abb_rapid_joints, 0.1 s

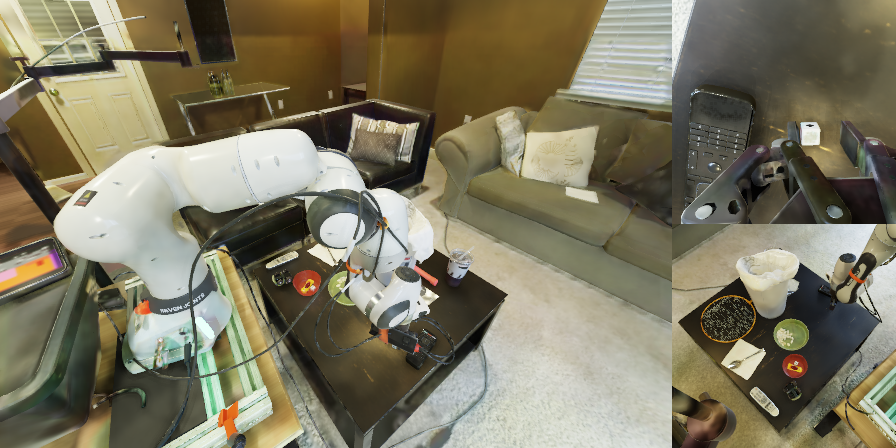R joints -25 79 3 -94 -30 173 -25, 497 -155 26, -1 0 -100, -50 86 1, 37. Camera 87 -497 907, 40 70 -59, 86 -52 -3
MoveAbsJ [-25.3,78.9,3.3,-94.3,-29.7,172.9,-24.7], vmax, fine, tool0;
g_MoveTo 36.5;

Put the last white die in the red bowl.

MoveAbsJ [-25.3,80.8,3.3,-91.6,-29.8,172.7,-25.2], vmax, fine, tool0;
g_MoveTo 36.2;
